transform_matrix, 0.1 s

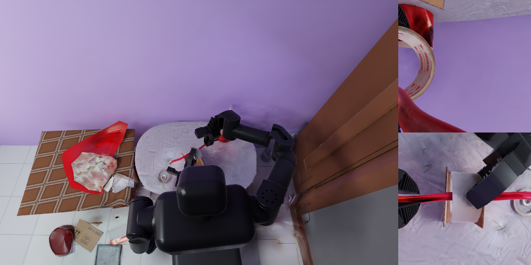R 449 -74 220, -12 25 -96, 92 40 -1, 10. L 431 0 182, 93 -38 -3, 5 3 100, 94. Camera -100 12 1440, 46 -3 -89, -10 -99 -2
right matrix: -0.381 0.917 -0.116 0.449 0.882 0.398 0.253 -0.074 0.278 -0.006 -0.961 0.220; gripper: 0.010
left matrix: 0.375 0.047 0.926 0.431 0.926 0.027 -0.376 0.000 -0.042 0.999 -0.033 0.182; gripper: 0.094

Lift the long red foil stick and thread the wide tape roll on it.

right matrix: -0.380 0.918 -0.116 0.449 0.882 0.397 0.253 -0.074 0.279 -0.006 -0.960 0.220; gripper: 0.000
